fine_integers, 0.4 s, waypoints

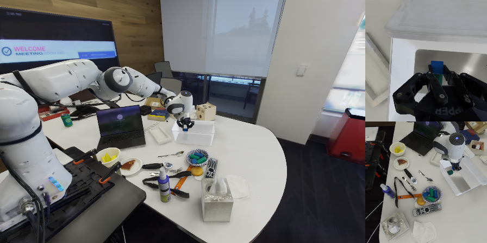R 799 -115 75, 29 19 -94, 42 -91 -6, 30. Camera -55 -627 654, 75 47 -46, 52 -85 -2
79900,-11513,7550,-29045,-6256,-4900,2997

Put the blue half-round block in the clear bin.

80578,-11730,4366,-28992,-5621,-5278,33
